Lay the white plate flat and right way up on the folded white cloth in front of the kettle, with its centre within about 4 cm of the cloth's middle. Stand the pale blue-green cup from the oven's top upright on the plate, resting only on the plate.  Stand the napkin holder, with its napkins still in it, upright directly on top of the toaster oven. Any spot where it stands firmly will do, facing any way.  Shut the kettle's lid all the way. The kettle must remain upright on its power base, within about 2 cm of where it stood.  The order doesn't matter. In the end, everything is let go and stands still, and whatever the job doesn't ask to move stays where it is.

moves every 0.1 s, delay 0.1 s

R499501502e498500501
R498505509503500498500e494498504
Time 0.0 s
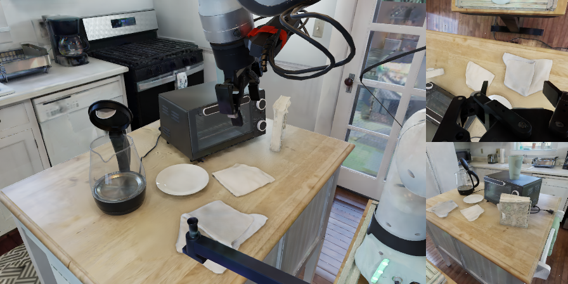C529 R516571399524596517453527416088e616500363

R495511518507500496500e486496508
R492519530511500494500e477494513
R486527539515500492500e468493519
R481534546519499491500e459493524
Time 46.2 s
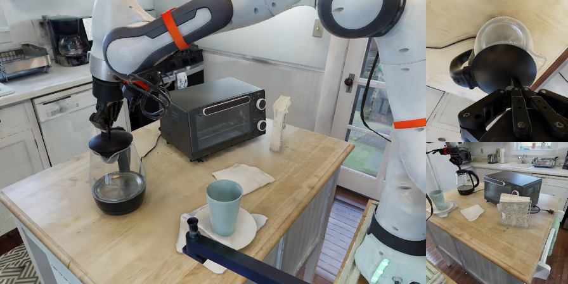C529 R426600430475596508479503402000e556514394

R508486499
R508482499502500499519
R509480499502500499510
R509481500502500498525
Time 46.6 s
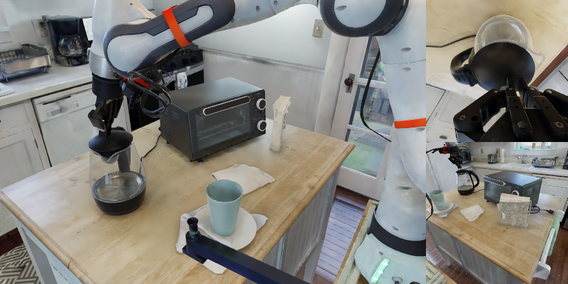C529 R426598430474596509479503402017e556514394

R510482500501500498519
R509482500501500497536
R509482500501500497528
R508482500501500497537
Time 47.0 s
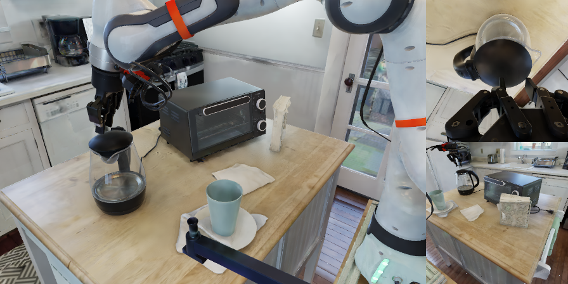C529 R426592430473596509479503402047e558512393

R507483500501500497528
R507487500501500497520
R507491500501500497511
R507495500
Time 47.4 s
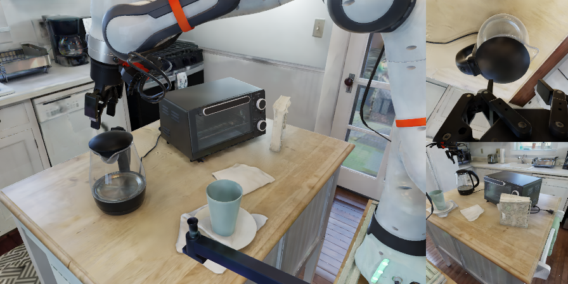C529 R426589430473596509479503402075e558512393

R508496500
R506496501
R505497501
R503498501
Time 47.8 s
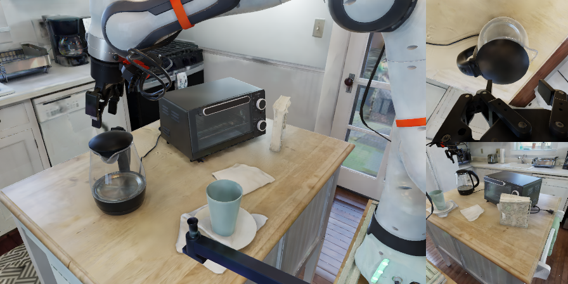C529 R427588429475596509479504402076e559512393

R501500501
hold
hold
hold
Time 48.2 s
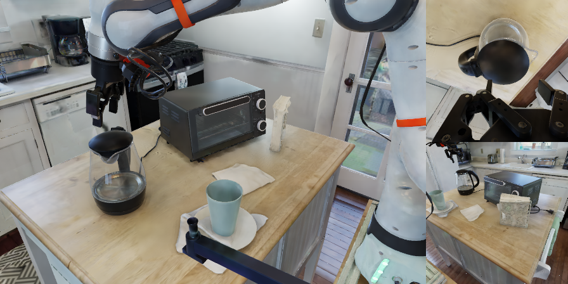C529 R428588429476597510479505402076e559512393

R506503514499504499500e500501503
R523507550496513497500e500503513
R550512599491527493500e501506527
R585515646485542490500e504510544
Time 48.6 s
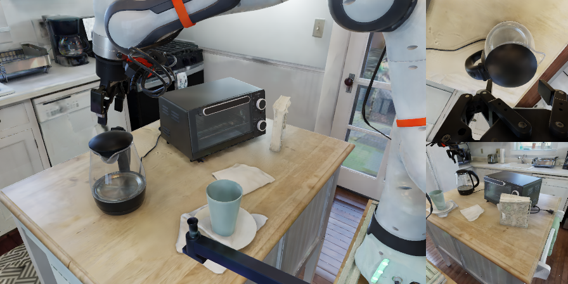C529 R432589437479597511471505404076e559512394

R567512615487534494500e502510538
R590513627483542494500e505514547
R619513630479552494500e510517555
R591510595483541496500e506516544
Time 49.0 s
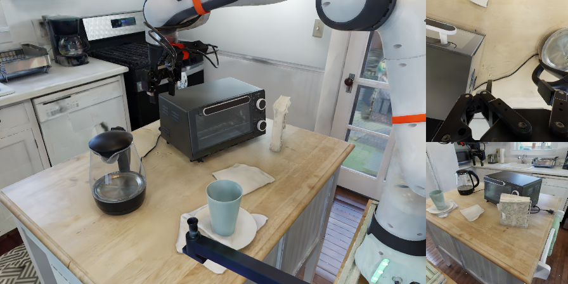C529 R468592484496600503429499430076e564513407

R619508603480547497500e515519552
R642504595478553497500e524521556
R604503568482541499500e518519544
R620500564482543501500e526520547
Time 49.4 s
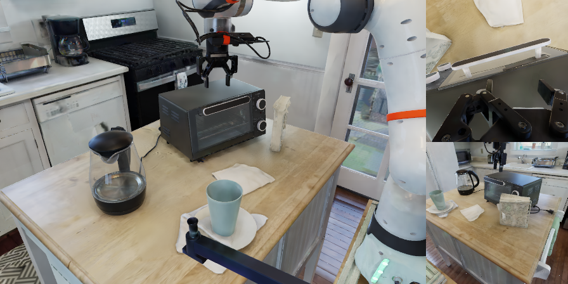C529 R507593512500599487405496469076e570516419

R624497551481545501500e531521546
R629494541481545501500e536521544
R614494532484539503500e536520539
R575496522489528504500e527517530
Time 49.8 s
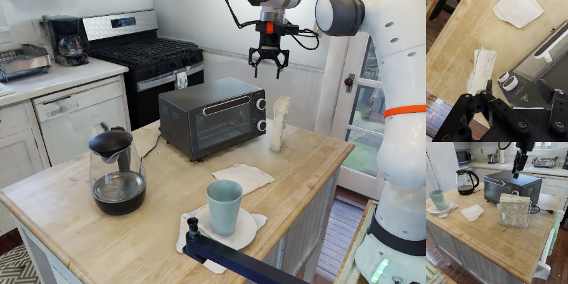C529 R551591526493595471401497516076e580519430

R530500513494515503500e513514520
R497503509497506502500
R482504507
R481505506
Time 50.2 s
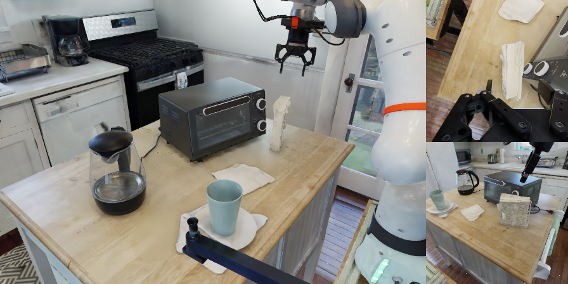C529 R567589529486593466406498534076e586521435

R486505506
R491505506500501503500
R494504506500501503500
R497502505
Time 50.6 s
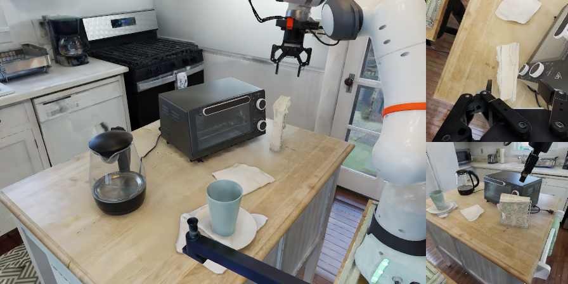C529 R564590530486593466406498534076e585522436

R499501504
hold
hold
hold
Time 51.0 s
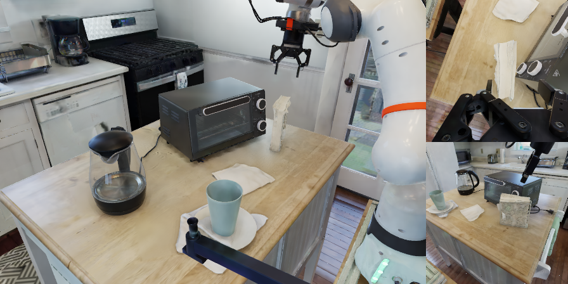C529 R564591531484593466406497534076e585523437

R499499498
R499499498
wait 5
R502513501506500498500
R503527503512501496500
R504541504517501493500
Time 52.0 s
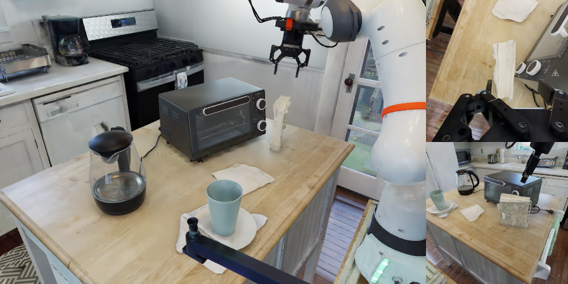C529 R563592532484593468406496535076e585522436

R506548499520500491500
R506539493516500492500
R507538489511500495500
R508539489507500497500
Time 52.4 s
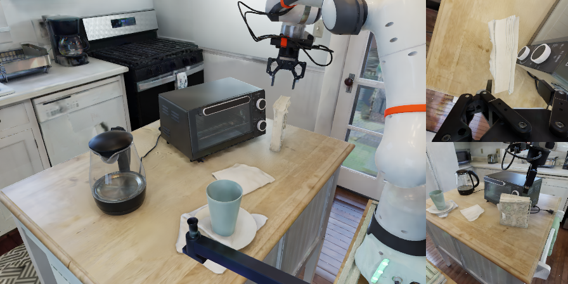C529 R563605535489598483406496535076e583518430

R510537492505500498500
R510537494504499498500
R507533496503498498500
R504529499503498499500
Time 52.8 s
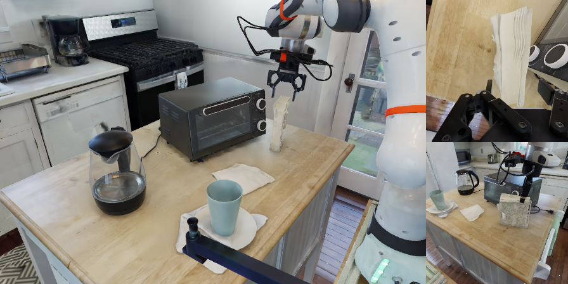C529 R564616533491598485407497537076e582516428

R502526501503497499500
R501520503504497499500
R501518504504497500500
R501516504504498500500
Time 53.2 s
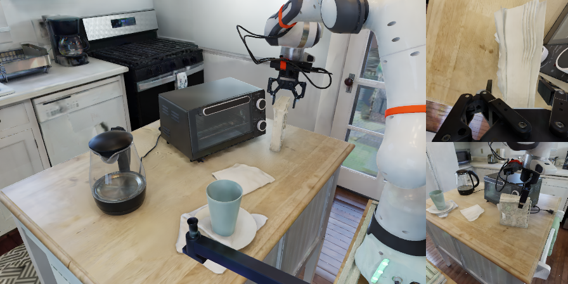C529 R565622532492599485407498537076e581517429

R501515504503498500500
R500515504503498500500
R500515505503497500500
R500515505503497501500
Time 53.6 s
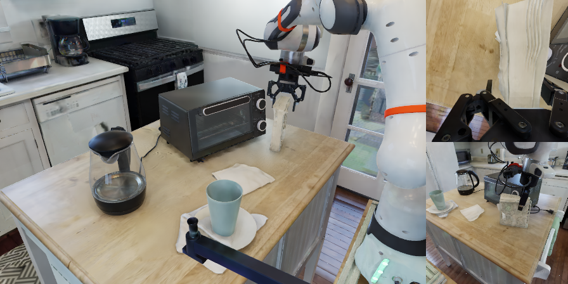C529 R565625532492599485407498537076e581518429

R500513505503497501500
R501511505503498501500
R501508505504498500500
R501507505504498500500
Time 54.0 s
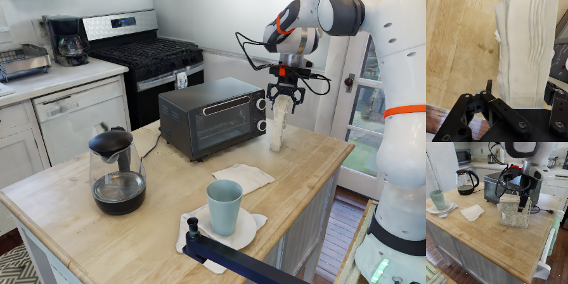C529 R565627532492599485407498537076e581518430

R501506504504498500500
R501505504503498500500
R501504502502498500500
R500502501
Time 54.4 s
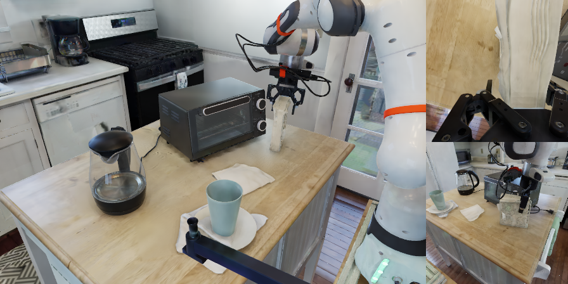C529 R565628533492599487407497535076e580519430

hold
hold
hold
hold
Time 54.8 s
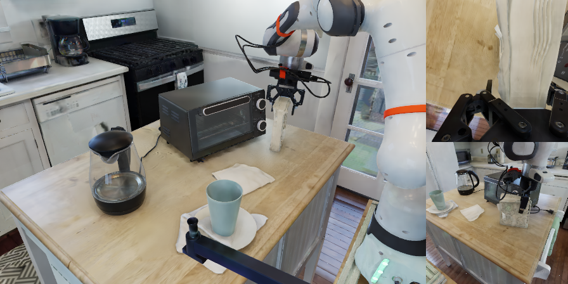C529 R565629533492599488406497535076e580519430

hold
R501499500500500500460
R501499500500500500460
R500500500500500500460
R500500499500500500460
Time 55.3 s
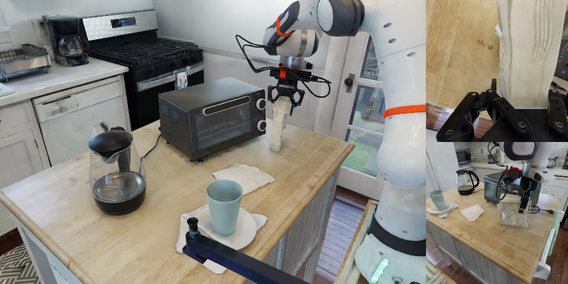C529 R565629533492599488406497535059e580519430

R500500499500500500460
R500500499500500500460
R500500500500500500464
R500500500500500500466
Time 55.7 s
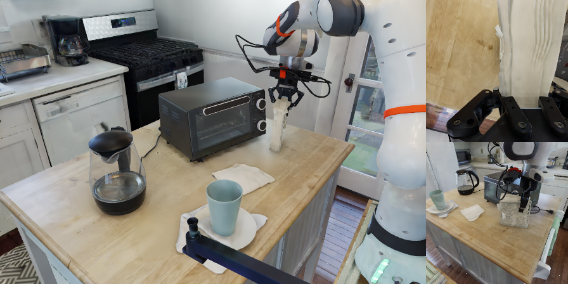C529 R565629533492599488406497535034e580518430

R500500500500500500466
R500500500500500500466
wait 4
R500488500
R500477500
R500466500
R500455499
R500459498
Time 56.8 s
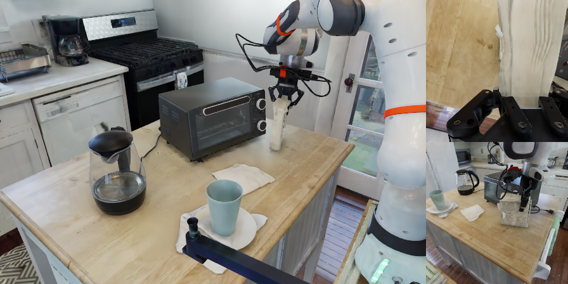C529 R565625534491599489406496535034e581518429

R501467497
R502477496
R503484496
R503487497498500498490
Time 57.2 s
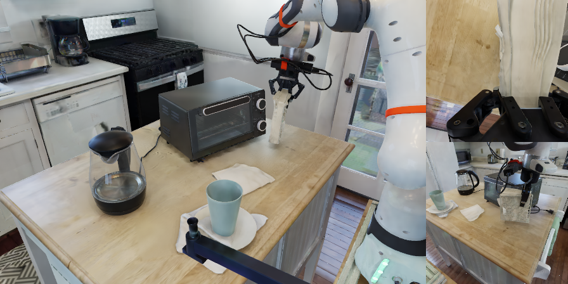C529 R564621534490599490406494534034e582516427

R503487497498500498490
R503487498
R502489499
R501493500
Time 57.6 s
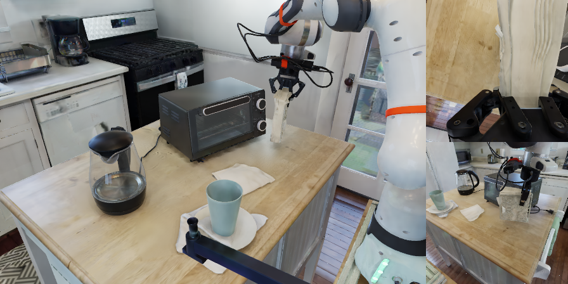C529 R565618533491599488406496534034e582516427

R500498500
hold
R500503500
R500503500
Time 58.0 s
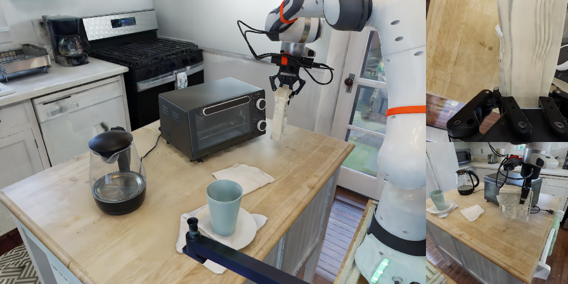C529 R565617533492599488406496534034e582515426

R500503500
R500503500
R500503500
R500503500
R500502500
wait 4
R500485501
R500470502
R500447501
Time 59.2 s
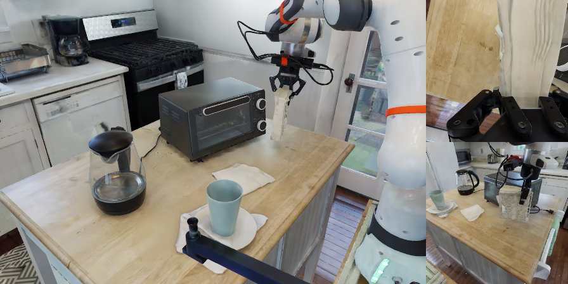C529 R565617533492599488406496534034e582515426

R500428500
R500417498
R501413498
R497416498
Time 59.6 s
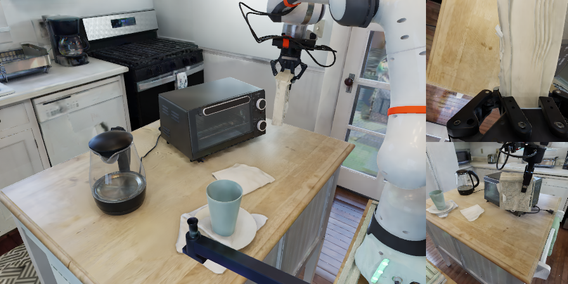C529 R565599533492599488406496534034e584513424

R493420499
R482434500499504499490
R473447501499508499490
R462466502500514499490
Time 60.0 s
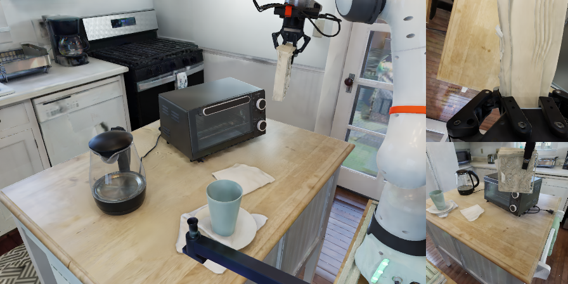C529 R563575532490599488407495537034e586511422

R453479503500519499490
R458491504499516500490
R454497503499516500490
R452500503499517501490
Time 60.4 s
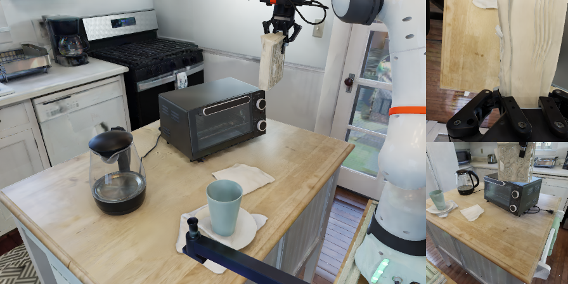C529 R553568532491599491414497551034e584512422

R451500503499516502490
R447500503500517502490
R444500504500518503490
R446500506501517503490
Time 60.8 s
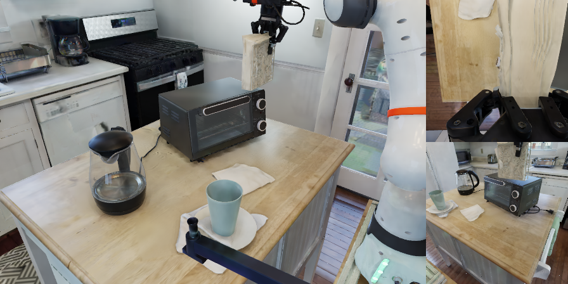C529 R541568531491599491424499566034e580513423

R444500507502518503490
R443500508502518503490
R445500508502517503490
R451505508502515503490
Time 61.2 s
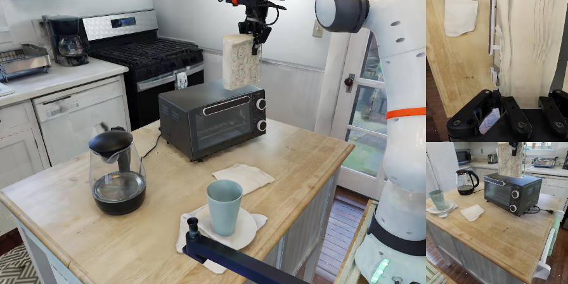C529 R528568530490599493438499578034e576516423

R458509508502513503490
R465511508502510503490
R473508507502507504490
R479508507502504504490
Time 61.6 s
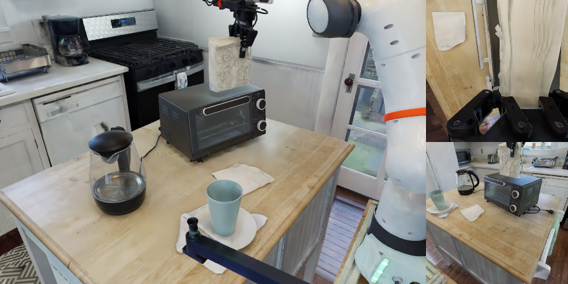C529 R518572531490599495449499586034e572518424

R483508506502502504490
R485509505501501504490
R486509503501501504490
R486510503501501504490
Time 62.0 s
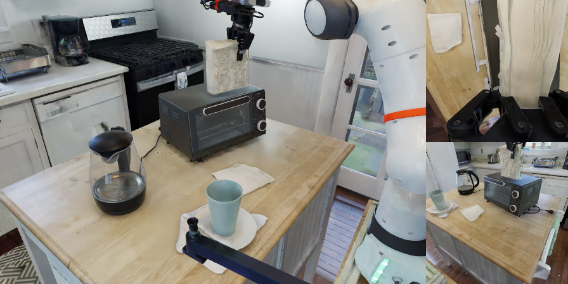C529 R517574532490599495450499587034e571519425

R486510502501501505490
R486510501501500505490
R487508501501500505490
R487505501501500504490
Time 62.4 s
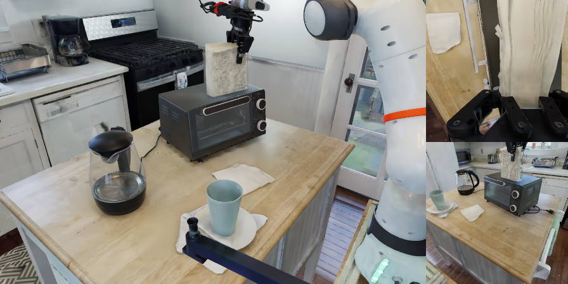C529 R517576532490599495450499587034e571519425

R488504500501500504490
R488504500501500504490
R488504500501500504490
R488504500501500504490
R490503499501500503490
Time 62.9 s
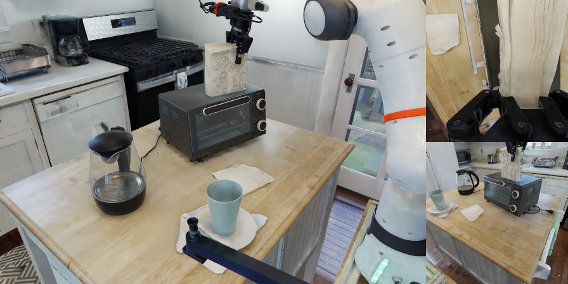C529 R516577532488599496451498587034e571519425

R494502499
R498501499
hold
hold
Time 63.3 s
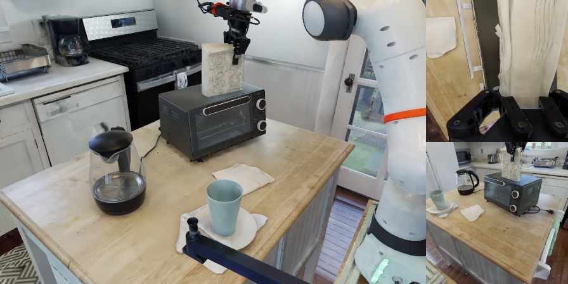C529 R514577532486599497451496587034e570519424

hold
hold
hold
hold
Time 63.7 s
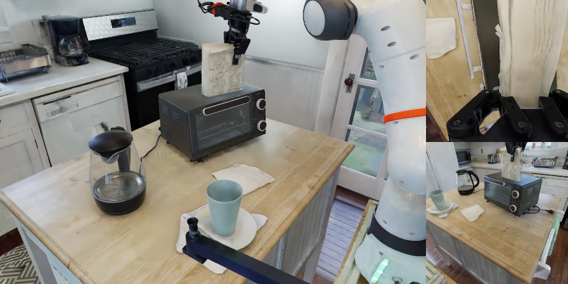C529 R514577532486599497451496587034e570519424

hold
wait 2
R501501499499499500536
R501501499499499500536
R501501499499500500536
